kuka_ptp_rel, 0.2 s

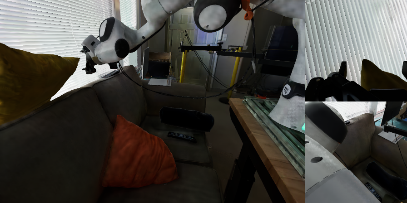R joints 8 72 -37 -49 -114 170 73, 932 -167 568, 87 -43 -24, -14 24 -96, 88. Camera 385 549 696, 20 -89 -40, -97 -22 2

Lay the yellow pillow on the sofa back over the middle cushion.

PTP_REL {A1 6.04, A2 -5.00, A3 -2.89, A4 -10.94, A5 -13.52, A6 -2.06, A7 15.14}
GRIP(88.0)
